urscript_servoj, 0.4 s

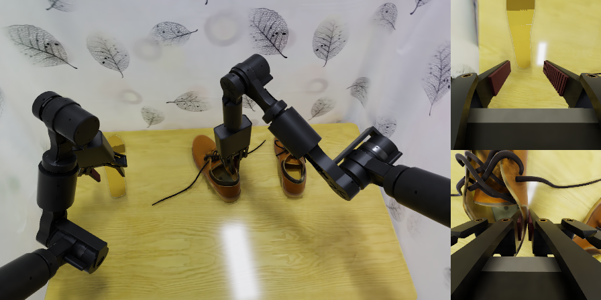R joints -30 99 82 -60 16 112 15, 460 -21 56, -1 -3 -100, 46 -89 3, 8. L joints 40 99 -91 -107 -5 142 -45, 424 342 110, 13 2 -99, 19 -98 0, 62. Camera -5 27 892, 54 -2 -84, -5 -100 0
servoj([-0.5251, 1.7243, 1.4354, -1.0526, 0.2749, 1.9478, 0.2615]) # right
rq_move(232) # right
servoj([0.7034, 1.7249, -1.5834, -1.8630, -0.0831, 2.4866, -0.7888]) # left
rq_move(70) # left

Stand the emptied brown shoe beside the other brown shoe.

servoj([-0.5185, 1.7221, 1.4364, -1.0540, 0.2762, 1.9543, 0.2626]) # right
rq_move(255) # right
rq_move(63) # left
